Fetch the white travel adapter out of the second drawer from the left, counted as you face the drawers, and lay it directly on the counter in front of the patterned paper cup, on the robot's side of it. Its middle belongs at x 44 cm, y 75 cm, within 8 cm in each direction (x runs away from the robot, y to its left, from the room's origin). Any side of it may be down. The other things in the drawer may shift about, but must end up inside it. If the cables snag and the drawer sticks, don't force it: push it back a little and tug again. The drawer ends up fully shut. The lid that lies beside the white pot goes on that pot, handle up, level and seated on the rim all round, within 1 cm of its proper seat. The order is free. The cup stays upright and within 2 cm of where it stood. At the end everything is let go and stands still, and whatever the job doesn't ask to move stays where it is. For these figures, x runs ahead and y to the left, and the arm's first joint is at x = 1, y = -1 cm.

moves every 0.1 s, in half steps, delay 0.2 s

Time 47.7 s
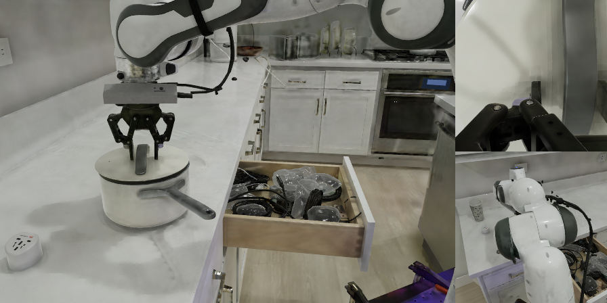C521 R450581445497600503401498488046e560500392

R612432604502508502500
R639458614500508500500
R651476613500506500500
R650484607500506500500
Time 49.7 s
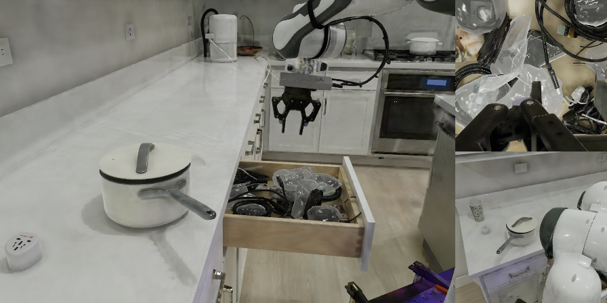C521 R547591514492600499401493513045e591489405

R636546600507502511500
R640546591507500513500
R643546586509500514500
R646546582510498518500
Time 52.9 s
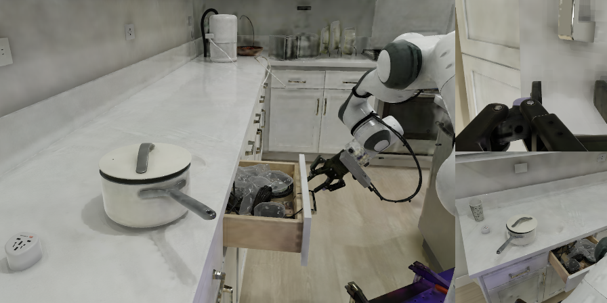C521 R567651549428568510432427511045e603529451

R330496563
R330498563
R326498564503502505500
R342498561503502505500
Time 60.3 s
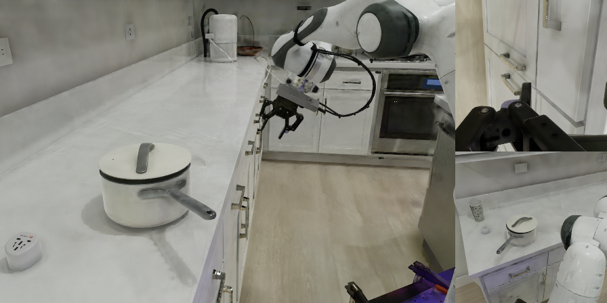C521 R532600548462592507408462511061e583507430

R450410362494496475500
R445422357495496479500
R442428355496494482500
R440430354496494484500
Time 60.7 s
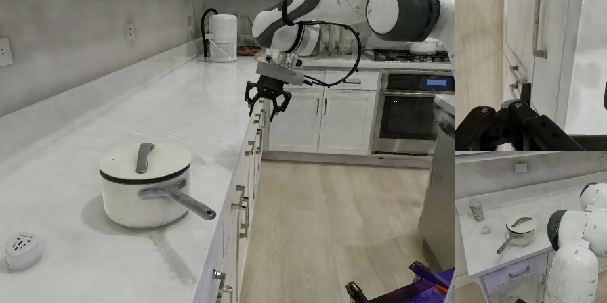C521 R522585534475597504404474509061e581500419

R438432356496494484500
R436434355496494484500
R435436357499494486500
R431444360499494486500
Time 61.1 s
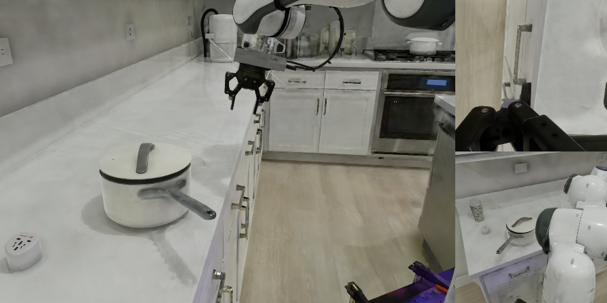C521 R506573513481598502402481504061e581494409

R428448363499492486500
R425456367498492484500
R420460373500494484500
R415466378502494483500
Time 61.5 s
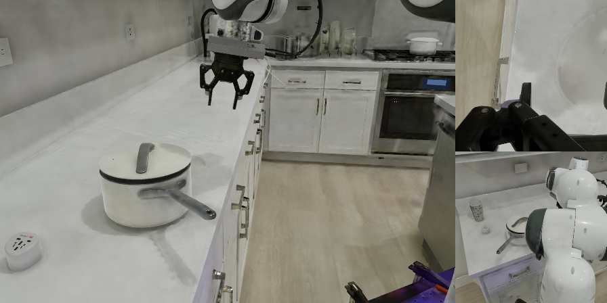C521 R491564493485599500401485498061e581491402

R410472383502494483500
R403480389502494483500
R398488396502494483500
R395496401504494483500
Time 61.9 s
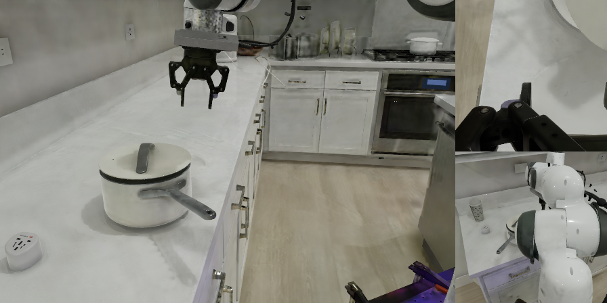C521 R475559472490599499401490493061e577492398

R394502403504494483500
R405528417505496485500
R414552429505496485500
R446574461505498487500
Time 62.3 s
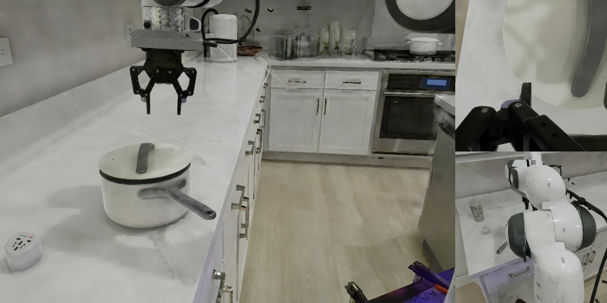C521 R458559453495600498401494488061e568496397

R470586484506500488500
R490574502506502492500
R498558511507504496500
R506548509508504498500
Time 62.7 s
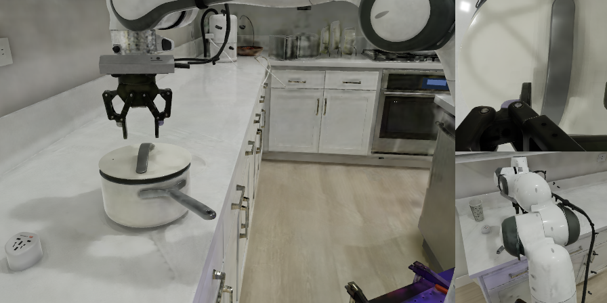C521 R449570445500600497401499485061e559502397

R510544506506504499500
R513530503506502499500
R513516503506502499500
R513506503506502499500
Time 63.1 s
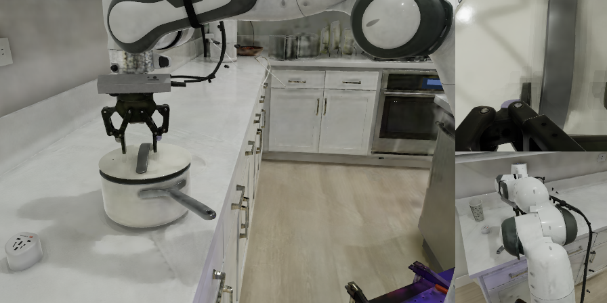C521 R447578446500600497401500485061e557504397

R513500501506502499500
R513500501506502499500
R513500501506502499500
R512498499
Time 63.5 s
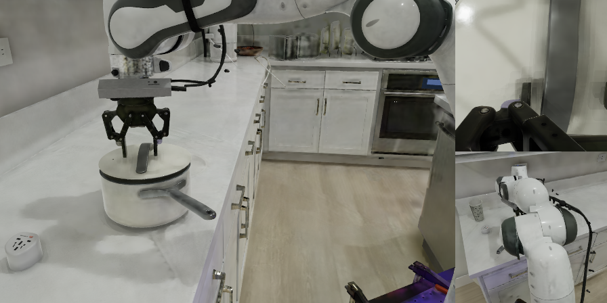C521 R447580446500600498401500486061e557504397

R512496497
R509494496
R505494497
R504496499
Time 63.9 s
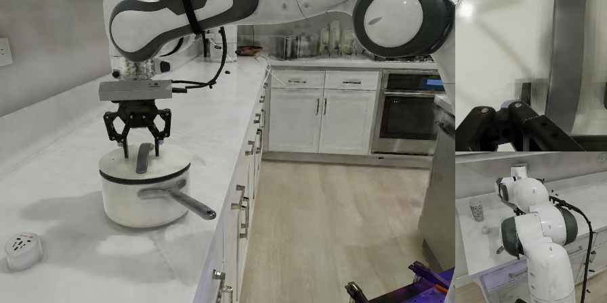C521 R448580446501600500401501486061e557503397

hold
hold
R498504502
R497502503
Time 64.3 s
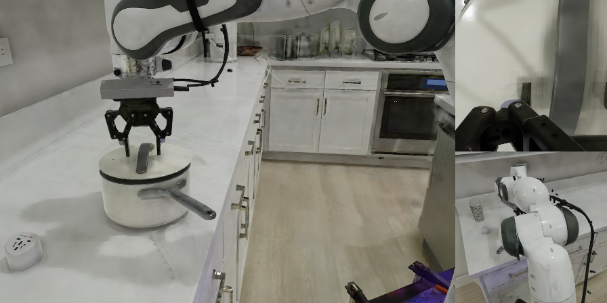C521 R449579446501600500401501486061e558502396

R497502503
R497500503
R497500503
R497500503
R497500503
R497500503
R497500503
R497500503
R497500503
R497500503
R496502501500500500460
R496502501500500500460
R496502501500500500460
R496502501500500500460
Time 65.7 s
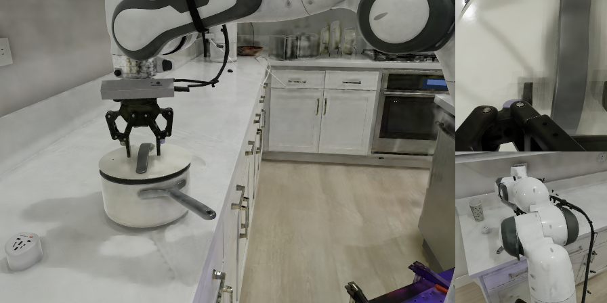C521 R449580446501600500401501487054e558502396

R498502500500500500461
R498502500500500500470
R497502497500498500479
R497502497500498500479
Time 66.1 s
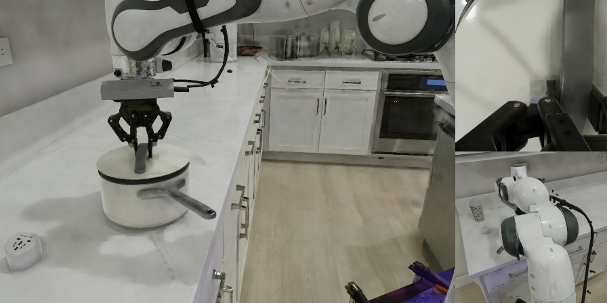C521 R449580446501600500401501487022e558502396

R498496492500498500479
R499492488
R499494486
R500496482
R502500481
R502504481
R504504483
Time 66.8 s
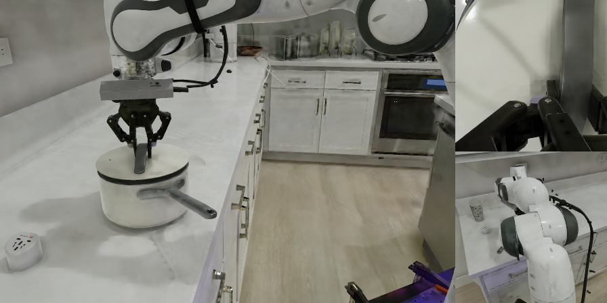C521 R449580446501600500401501486022e558503396

R505504485
R505504485
R505504485
R505504485
R505504485
R505504487
R505504487
R508504488
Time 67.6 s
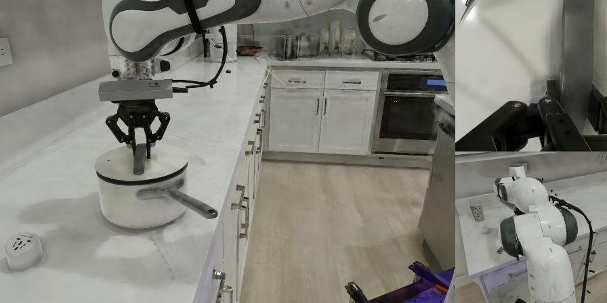C521 R448580445501600501401501486022e558503396

R508504490
R508504490
R508504492
R508504492
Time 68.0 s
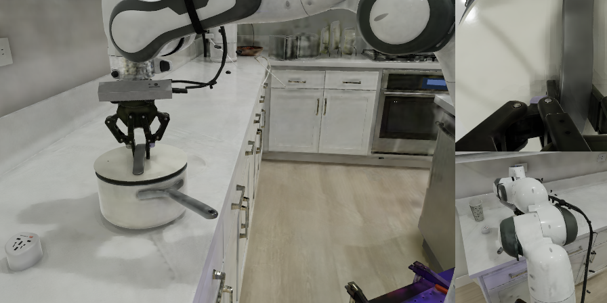C521 R448580445501600501401501486022e558502396

R506494492
R506486492
R504482489
R499476486
R499476486
R500476490
R503476493
R503476497
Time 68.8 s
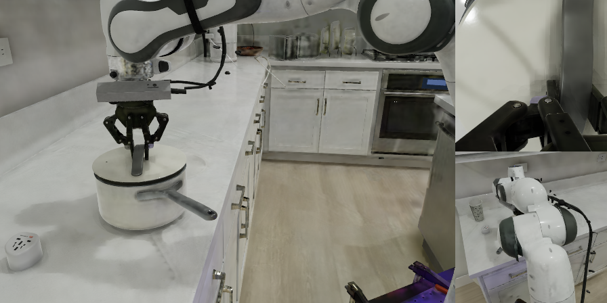C521 R448580443501600501401501486022e558502395

R504476499
R504476499
R504476499
R504476501
R503482503
R503490505
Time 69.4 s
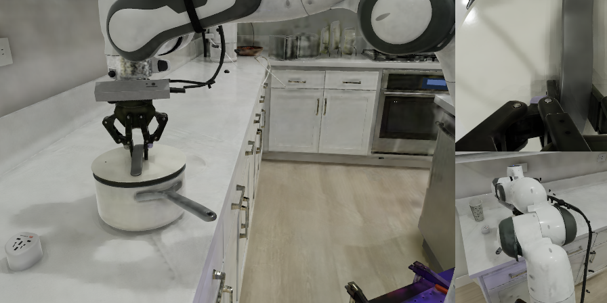C521 R448579442501600501401501486022e558502395

R502500508
R501506506
R500506502
R498506500
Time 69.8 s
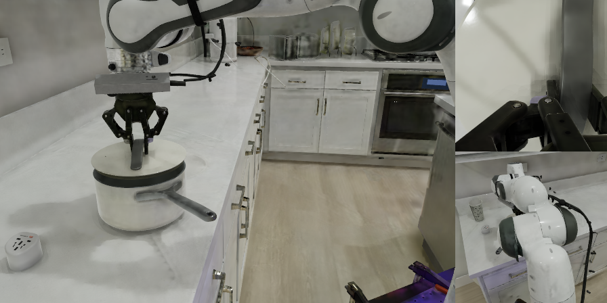C521 R448576443501600501401501486022e558502395

R498506498
R498506498
R498506500
R498506500
hold
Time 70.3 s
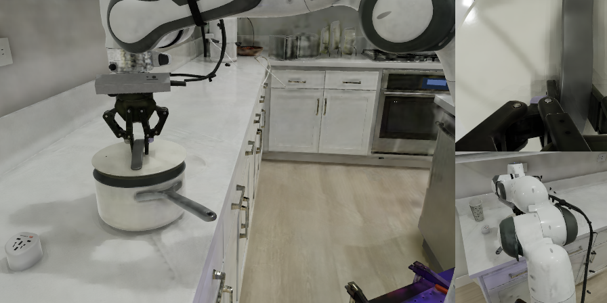C521 R448576443501600500401501486022e558502395

hold
hold
hold
hold
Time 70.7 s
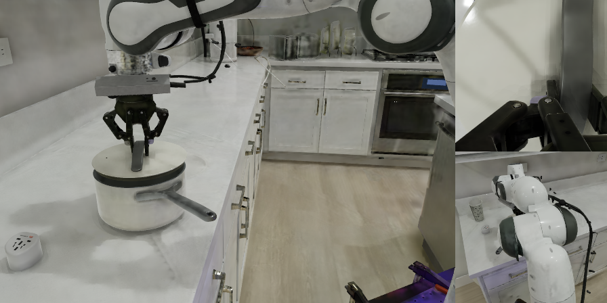C521 R448577443501600500401501486022e558502395

R498486500
R498476500
R498468498
R499464494
R499474488
R500486484
R501504485
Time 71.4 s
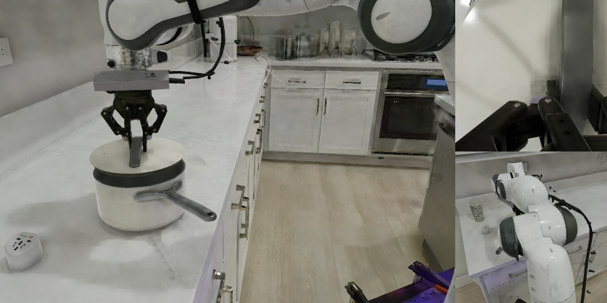C521 R447575443500600501401500486022e558502395

R504516489
R504524491
R505532493
R503526493
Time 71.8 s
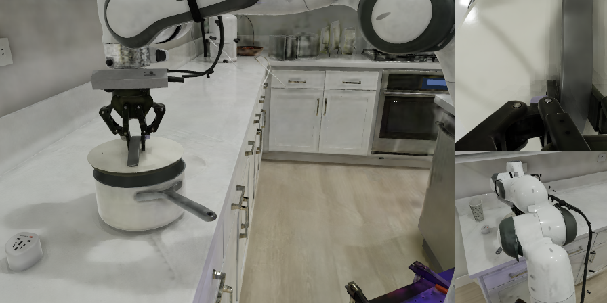C521 R447574442500600500401500485022e558502395

R501516496
R499508496
R497502497
R497502497
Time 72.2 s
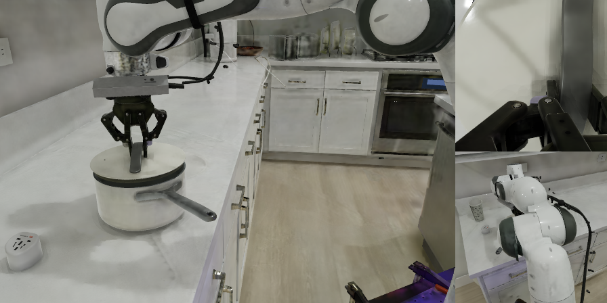C521 R447578441502600500401502485022e557503395

R497502497
R499502496
R501502496
R503500497
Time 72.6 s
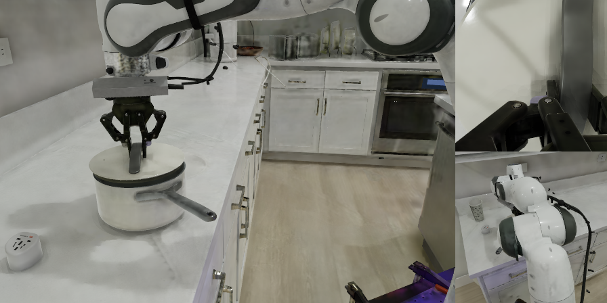C521 R447578441501600500401501485022e557503395

R504496499
R506496501
R506494501
R504496501
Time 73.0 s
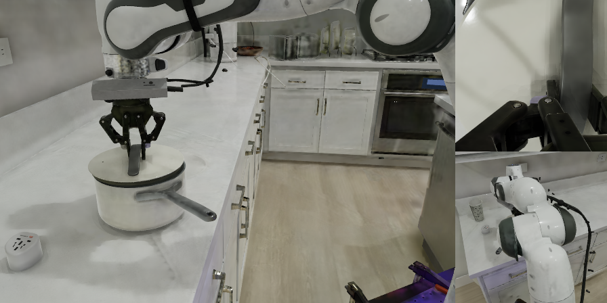C521 R447579441501600500401501485022e557503395

hold
hold
hold
hold
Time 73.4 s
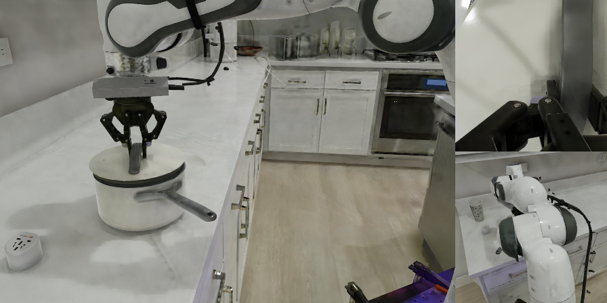C521 R447578441501600500401501486022e558502395

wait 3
R498504500
R498508500
R500512500
R500516500
R500516500
R500516500
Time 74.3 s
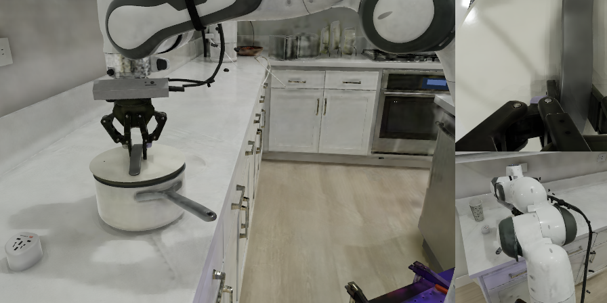C521 R447579441501600500401501486022e558502395

R500512500
R500510500
R500510500
R500510500
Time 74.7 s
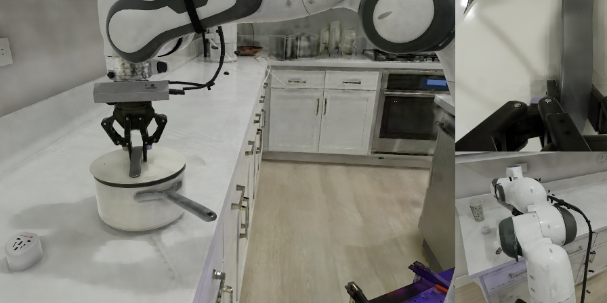C521 R447580441501600500401501486022e558502395

R500510500
R500510500
R500510500
R500510500
R500510500500500500540
R500510500500500500540
R502510500500500500540
R502504500500500498540
R502502498500500498540
